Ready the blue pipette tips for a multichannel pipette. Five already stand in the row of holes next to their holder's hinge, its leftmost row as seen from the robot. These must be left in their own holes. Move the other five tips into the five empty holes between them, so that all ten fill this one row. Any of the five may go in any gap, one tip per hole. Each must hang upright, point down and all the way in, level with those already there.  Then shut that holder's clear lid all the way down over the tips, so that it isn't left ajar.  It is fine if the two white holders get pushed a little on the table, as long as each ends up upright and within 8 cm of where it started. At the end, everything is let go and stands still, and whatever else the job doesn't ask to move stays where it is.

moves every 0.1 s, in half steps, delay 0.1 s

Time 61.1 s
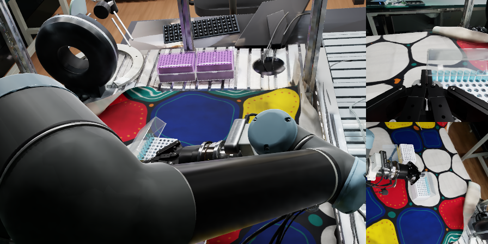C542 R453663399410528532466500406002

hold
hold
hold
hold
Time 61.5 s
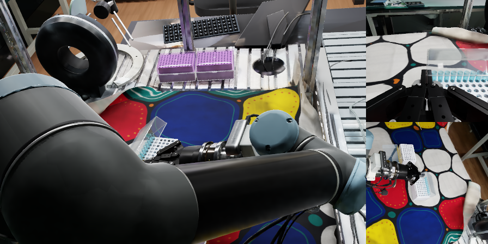C542 R453663400410527533466500406002

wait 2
R500498500500498500514
R500498500500498500514
R511502495498498499514
R521506491497498498514
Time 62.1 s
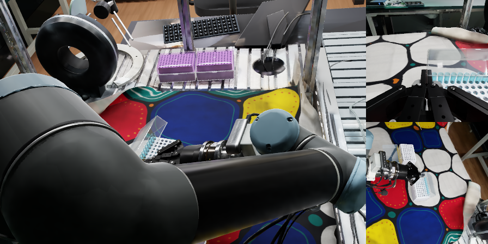C542 R453663400410527533466500406010

R524508490498500496506
R534508487496500492500
R538508485495500487500
R539506486494500484500
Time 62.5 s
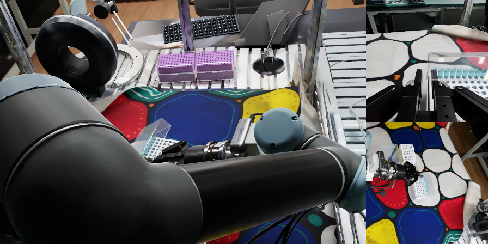C542 R456664399410530532467500406016

R542508486492500477500
R543510484489500470500
R537510487490502473500
R533514489488502465500
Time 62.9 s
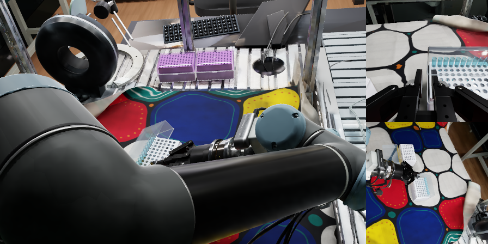C542 R461665397413540530467500406016

R528520488486502461500
R525522489484500454500
R524524490482500450500
R524518490481500447500
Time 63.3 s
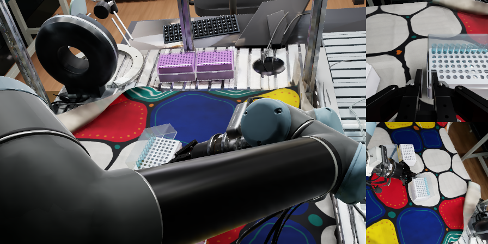C542 R465667395421555528467500406016

R526514491482500446500
R529500491481502444500
R531490491481502444500
R530474489481502447540
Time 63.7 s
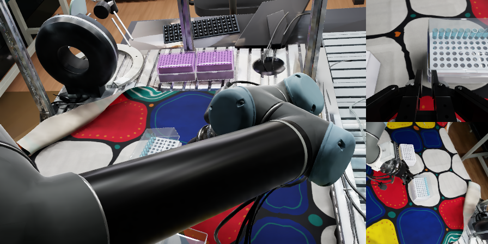C542 R468669394436574522467500406016

R527460490482502450540
R522444494483500448540
R518432496483500448540
R508426499482500446540
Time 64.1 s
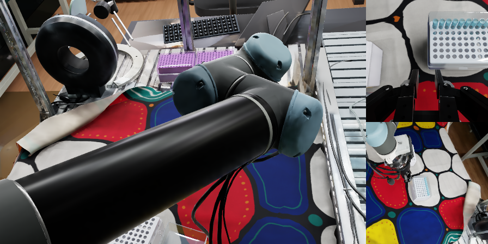C542 R471664393453587516467499406042

R503422500482500446540
R496426502483500448532
R492430504485500452532
R493448503488500465525
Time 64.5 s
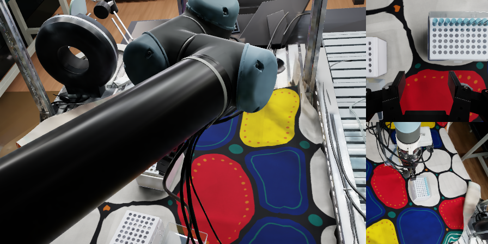C542 R471656393473596508467499406076

R495464504495500477512
R497480500497500488500
R497488500499500494500
R500494500
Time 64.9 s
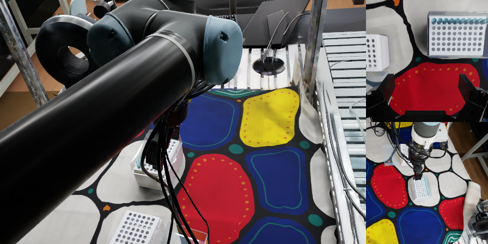C542 R470652394483598506467500406088

hold
hold
hold
hold
